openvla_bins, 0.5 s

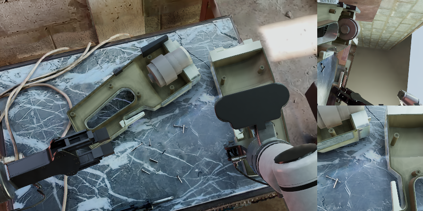R 155 66 791, -1 -4 100, 96 -27 0, 43. L -83 56 655, 93 -34 15, -4 -49 -87, 46. Camera 790, 0 -38 -93

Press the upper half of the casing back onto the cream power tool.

128 128 95 118 131 129 182 128 128 128 128 128 128 190
